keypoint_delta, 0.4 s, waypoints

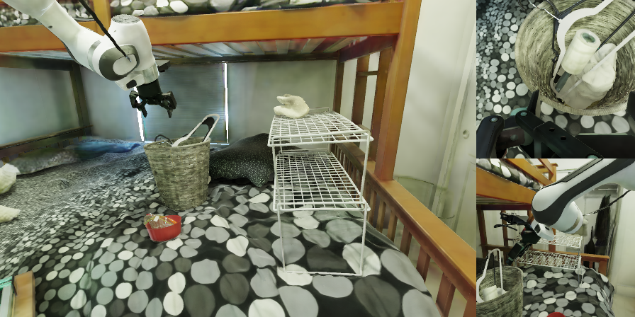R -294 124 946, -1 81 58, 100 4 -4, 89. Camera 503, 0 29 96, 100 2 0

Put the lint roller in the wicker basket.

done
